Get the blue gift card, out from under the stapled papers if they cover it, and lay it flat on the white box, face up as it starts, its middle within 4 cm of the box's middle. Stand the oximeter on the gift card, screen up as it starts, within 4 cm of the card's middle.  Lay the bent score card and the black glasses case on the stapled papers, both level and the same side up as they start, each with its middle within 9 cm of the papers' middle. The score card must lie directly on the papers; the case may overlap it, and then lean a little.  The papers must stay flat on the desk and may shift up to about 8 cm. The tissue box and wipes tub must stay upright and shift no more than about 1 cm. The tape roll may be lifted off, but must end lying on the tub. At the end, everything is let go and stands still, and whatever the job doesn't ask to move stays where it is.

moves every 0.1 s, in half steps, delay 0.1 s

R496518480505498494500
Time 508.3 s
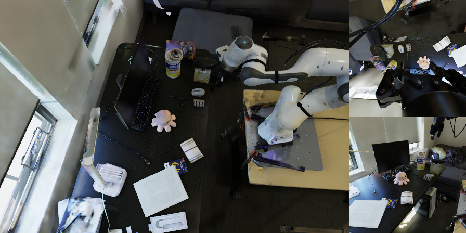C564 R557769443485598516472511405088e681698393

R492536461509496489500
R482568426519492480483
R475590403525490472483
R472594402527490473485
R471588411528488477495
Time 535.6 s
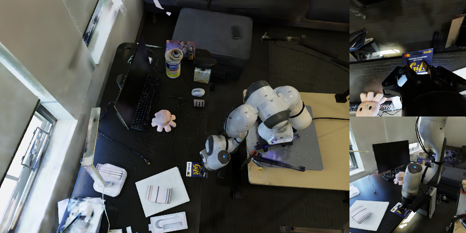C564 R537874344474596506475499403049e597717375

R537504512500502494500
R537504512500502494500
R537504512500502494500
R537504512500502494500
R537504512500502494500
R537504512500502494500
R537504512500502494500
R537504512500502494500
R537504512500502494500
R535480512502500493500
R533458511505498494500
R524446511517480495500
R510432514533462498500
R506424513549444502500
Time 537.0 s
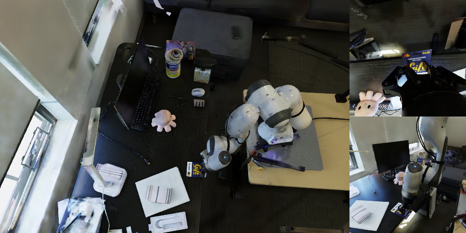C564 R538873343475597507480502402049e599716375

R507422508557434503500
R526432503562428506500
R541442496566424509500
R556452491568422511500
R566458490570424510500
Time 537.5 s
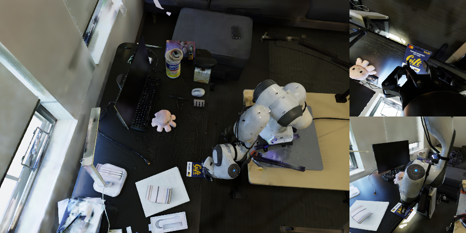C564 R540864340464590525520534408049e606711372

R567460494566430511500
R562458498562436512500
R548460506550450512500
R537462512541462511500
R529466514536466510500
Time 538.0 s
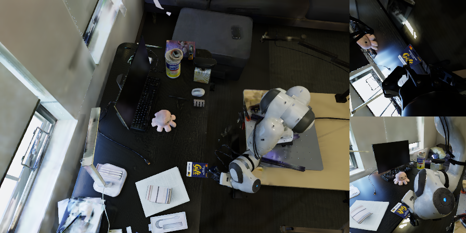C564 R551862333443574535549565442049e613711363

R526468515536468510500
R529486512541464519500
R532502509546460526500
R524536511545462537500
R514564512539468545500
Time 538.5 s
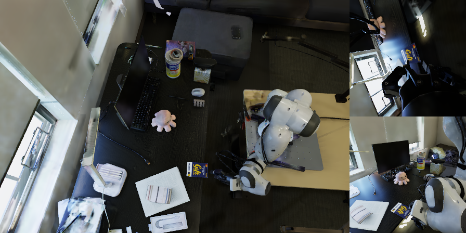C564 R554861332429561535552579467049e616714357

R497566518529476541500
R480560517521484535500
R462536518513492523500
R448512520509498514500
R442492524505502509500
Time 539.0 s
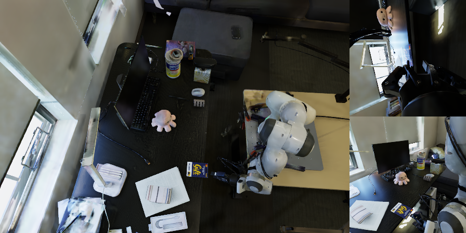C564 R553875334414540530538592486049e614730342

R443482526504502505500
R448482528
R451488532
R468492526
R484494522
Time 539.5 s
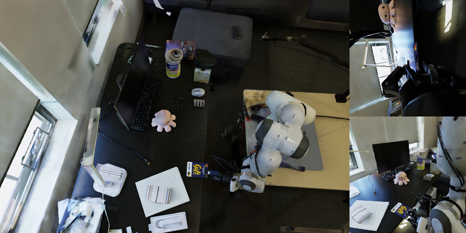C564 R543874337412536530534593487049e611733342

R496496516503504495500
R504494511
R504494511
R504494511
R504494511
R503492510
R504492507
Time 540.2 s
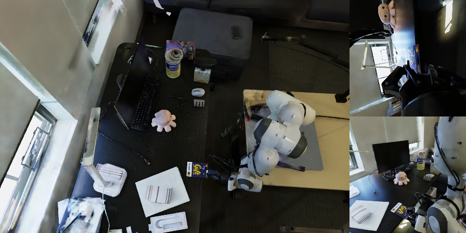C564 R542874338413537531535593487049e609733343

R506490505
R505490503
R505492503
R505494503
R503498503
